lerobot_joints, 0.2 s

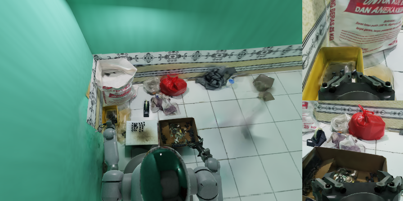R joints -106 76 55 116 9 -13 -32, 315 -324 255, 80 24 -55, 29 -96 2, 97. L joints 60 -78 -42 -80 -8 32 7, 566 388 161, 76 10 -64, 13 -99 0, 10. Camera 46 35 1534, 44 -2 -90, -4 -100 0
{"right_j1.pos": -106.3, "right_j2.pos": 76.1, "right_j3.pos": 55.2, "right_j4.pos": 115.7, "right_j5.pos": 9.0, "right_j6.pos": -13.4, "right_j7.pos": -32.4, "right_grip.pos": 100, "left_j1.pos": 60.2, "left_j2.pos": -78.3, "left_j3.pos": -42.4, "left_j4.pos": -80.1, "left_j5.pos": -7.6, "left_j6.pos": 32.0, "left_j7.pos": 6.6, "left_grip.pos": 10}

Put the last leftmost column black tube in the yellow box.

{"right_j1.pos": -106.3, "right_j2.pos": 76.1, "right_j3.pos": 55.2, "right_j4.pos": 115.7, "right_j5.pos": 9.0, "right_j6.pos": -13.4, "right_j7.pos": -32.4, "right_grip.pos": 100, "left_j1.pos": 58.9, "left_j2.pos": -78.2, "left_j3.pos": -42.9, "left_j4.pos": -77.7, "left_j5.pos": -11.6, "left_j6.pos": 32.7, "left_j7.pos": 0.2, "left_grip.pos": 7}
